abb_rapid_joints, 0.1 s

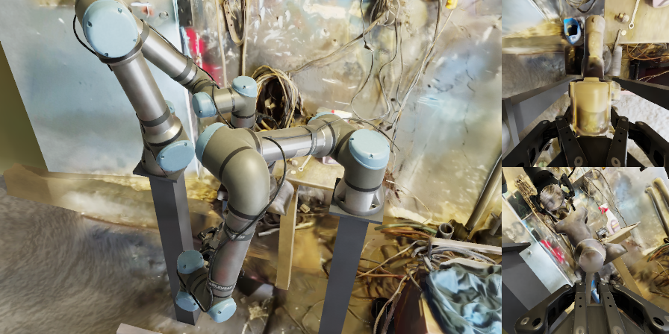R joints 53 -162 -88 -109 54 -150, -83 94 23, 100 -5 0, -4 -85 -52, 21. L joints -139 -75 -155 -44 91 -48, 56 72 205, 0 3 -100, -2 -100 -3, 74. Camera -1098 -297 1243, 73 21 -66, 28 -96 0
T_ROB_R: MoveAbsJ [52.8,-162.4,-87.8,-108.6,54.1,-149.6], vmax, fine, tool0;
T_ROB_R: g_MoveTo 20.6;
T_ROB_L: MoveAbsJ [-138.6,-75.1,-154.6,-43.6,90.8,-47.9], vmax, fine, tool0;
T_ROB_L: g_MoveTo 74.1;

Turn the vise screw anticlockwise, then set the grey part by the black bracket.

T_ROB_R: MoveAbsJ [55.0,-162.3,-90.9,-105.4,56.9,-182.9], vmax, fine, tool0;
T_ROB_R: g_MoveTo 19.9;
T_ROB_L: g_MoveTo 34.1;
